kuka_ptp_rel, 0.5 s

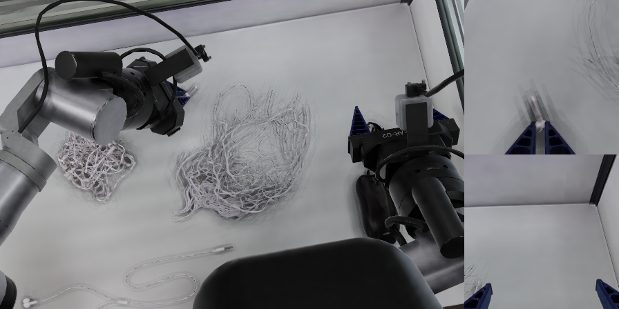R joints 22 -23 12 -143 2 57 -67, 339 -244 139, 81 0 -58, 0 -100 0, 83. L joints -48 36 -50 -73 71 50 127, 439 44 19, 19 -52 -83, -94 -33 -1, 9. Camera 141 18 1122, 17 -3 -99, -18 -98 0

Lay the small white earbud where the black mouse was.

R: GRIP(83.6)
L: PTP_REL {A1 0.01, A2 0.17, A3 -0.01, A4 -0.17, A5 0.17, A6 0.04, A7 -0.11}
L: GRIP(31.0)
